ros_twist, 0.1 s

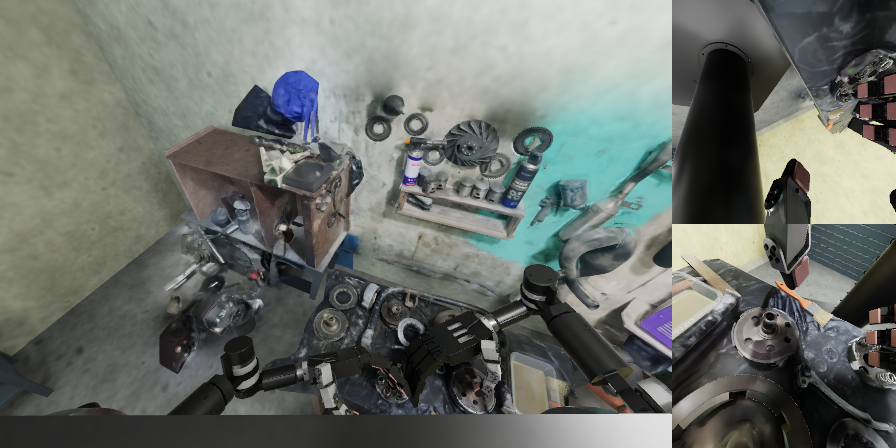R 312 -336 92, -96 27 -8, 23 60 -77, 114, tips -36 85 166, 54 207 224, 48 234 200, 46 250 165. L 261 -72 95, -62 -67 41, -26 67 70, 113, tips -31 -93 163, 44 -214 209, 36 -238 183, 28 -253 150. Base. Camera 108 -2 914, 71 0 -71, 0 -100 0

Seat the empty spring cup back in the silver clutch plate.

right_twist: {linear: {x: -0.001, y: -0.003, z: -0.006}, angular: {x: 0.00, y: 0.00, z: 0.00}}
right_gripper: {position: 0.114}
right_thumb: {thumb_x: 0.000, thumb_y: 0.000, thumb_z: 0.000}
right_index: {index_x: 0.000, index_y: 0.000, index_z: 0.000}
right_middle: {middle_x: 0.000, middle_y: 0.000, middle_z: 0.000}
right_ring: {ring_x: 0.000, ring_y: 0.000, ring_z: 0.000}
left_twist: {linear: {x: -0.001, y: -0.005, z: -0.008}, angular: {x: 0.00, y: 0.00, z: 0.00}}
left_gripper: {position: 0.113}
left_thumb: {thumb_x: 0.000, thumb_y: 0.000, thumb_z: 0.000}
left_index: {index_x: 0.000, index_y: 0.000, index_z: 0.000}
left_middle: {middle_x: 0.000, middle_y: 0.000, middle_z: 0.000}
left_ring: {ring_x: 0.000, ring_y: 0.000, ring_z: 0.000}
cmd_vel: {linear: {x: 0.000, y: 0.000}, angular: {z: 0.00}}
